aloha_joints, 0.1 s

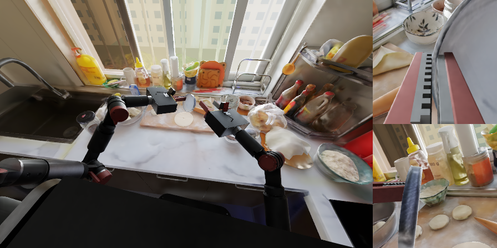R joints 113 -103 -104 -98 36 42 -14, 526 8 272, 75 66 1, 62 -70 -36, 70. L joints -110 -83 118 -121 -30 63 7, 590 137 231, 63 -71 -31, -75 -66 -1, 2. Torso joints 520. Base. Head 12 50. Camera 109 13 625, 63 14 -76, 21 -98 -1
[-1.919, -1.452, 2.062, -2.113, -0.524, 1.092, 0.125, 0.03, 1.974, -1.801, -1.814, -1.718, 0.623, 0.735, -0.242, 1.00, 0.520, 0.000, 0.000, 0.000, 0.207, 0.869]

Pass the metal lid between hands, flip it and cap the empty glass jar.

[-1.904, -1.505, 2.061, -2.053, -0.526, 0.957, 0.188, 0.00, 1.974, -1.801, -1.814, -1.718, 0.623, 0.735, -0.242, 1.00, 0.520, 0.000, 0.000, 0.000, 0.207, 0.868]
